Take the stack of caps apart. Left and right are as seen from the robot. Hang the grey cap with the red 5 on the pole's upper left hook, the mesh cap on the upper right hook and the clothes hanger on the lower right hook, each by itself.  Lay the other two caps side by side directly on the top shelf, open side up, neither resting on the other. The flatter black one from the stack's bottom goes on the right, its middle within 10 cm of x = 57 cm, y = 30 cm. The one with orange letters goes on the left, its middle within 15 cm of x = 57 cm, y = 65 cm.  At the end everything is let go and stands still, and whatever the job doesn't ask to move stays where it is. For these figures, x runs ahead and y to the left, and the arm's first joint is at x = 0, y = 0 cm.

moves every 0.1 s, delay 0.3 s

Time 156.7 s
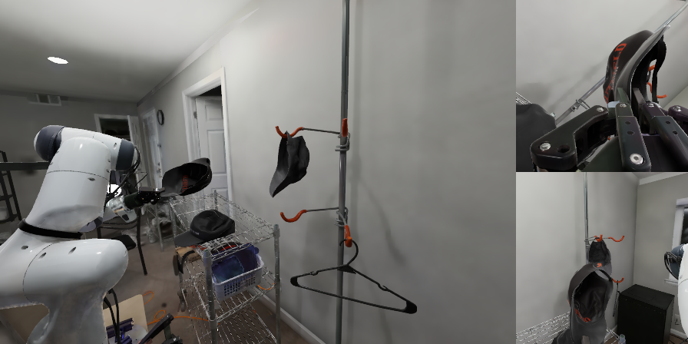C509 R386554474594473520492424436010e379501391

R504516534484490501491
R503517535483489500491
R502520538481487499491
R501515531485489499491
R501518533483488499491
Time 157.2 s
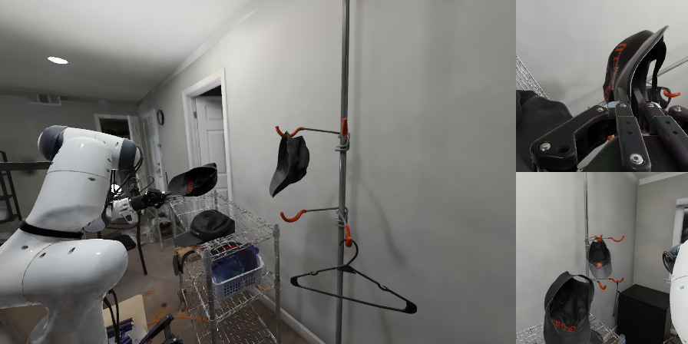C509 R387562487592482534498410457010e381501391

R501521536481487499491
R500525541478485498491
R501526542477484497491
R501528541477483496491
R500529540477483496491
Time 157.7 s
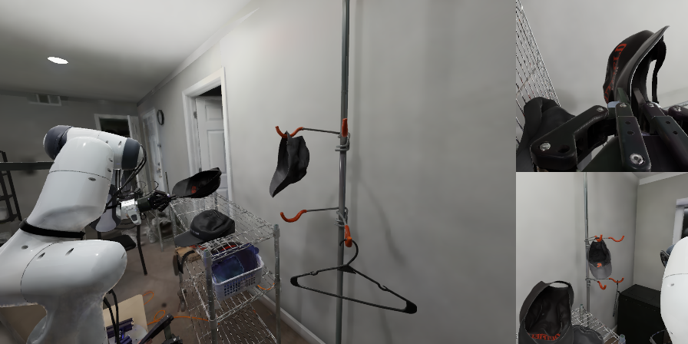C509 R387570499586490550501402478010e384501392

R499531537477483495491
R498533535477483495491
R498537533477482494491
R498540531478483495491
R498532524484487496491
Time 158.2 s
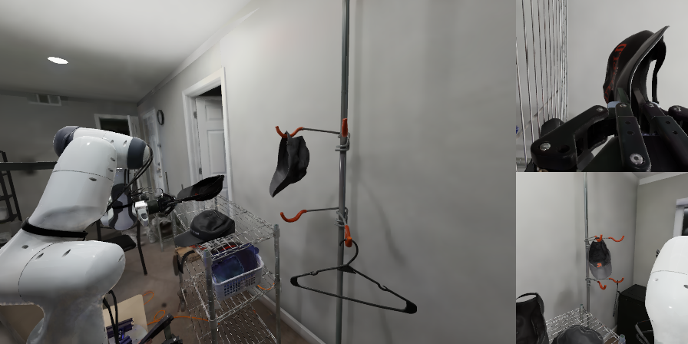C509 R388581513575502567497400507010e389501393

R498533518488491498491
R496532514492493499491
R494532512494494499491
R495530512495495500491
R496526511496496501491
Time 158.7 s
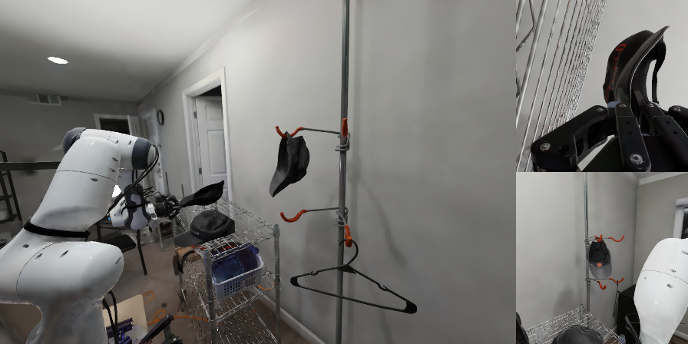C509 R388591519565512575488404525010e392503395

R496522511497497501491
R496519511498497501491
R495517511
R495517510
R495517510
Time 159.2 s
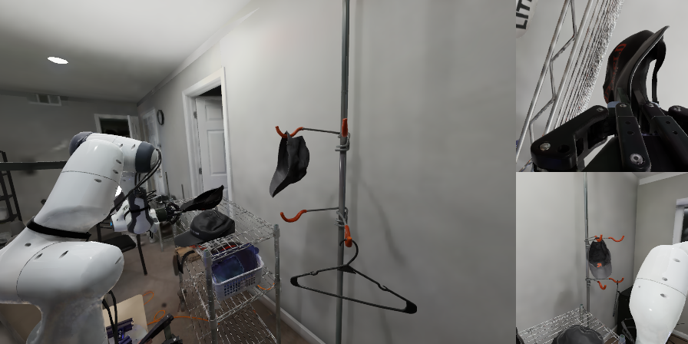C509 R388598520563514576486405528010e393505397

R495515510
R495512510
R495509509
R495507509
R495506509
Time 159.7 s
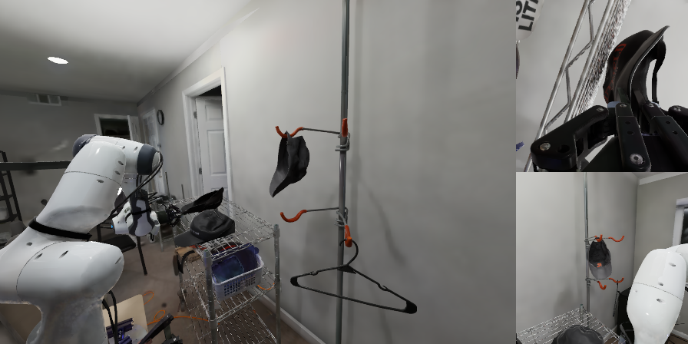C509 R388602520563514577486406530010e393507399

R496506508
R497506505
R498504503
R499502501
hold
